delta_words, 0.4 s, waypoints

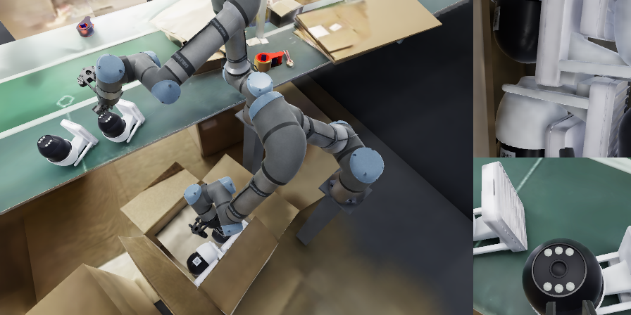R -509 744 695, -46 85 27, 50 0 87, 21. L -50 1176 310, 39 87 -31, -68 50 53, 0. Camera 995, 0 85 53, 100 0 0

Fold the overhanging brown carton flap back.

R right 0 tipaway 0 open 1 L right 21 down 7 near 16 close 1
